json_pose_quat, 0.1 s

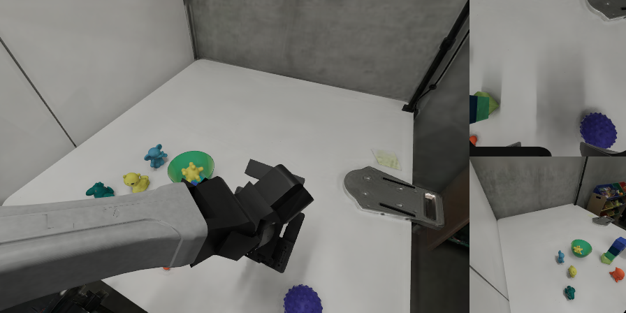R 415 -238 205, 54 -1 -84, -3 -100 0, 74. Camera 224 -302 668, 61 33 -72, 45 -89 -3
{"arm": {"position": [0.415, -0.238, 0.205], "rotation": [0.004, 0.960, -0.013, 0.280], "gripper": 0.074}}

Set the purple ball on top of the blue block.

{"arm": {"position": [0.418, -0.278, 0.192], "rotation": [0.003, 0.952, 0.005, 0.305]}}
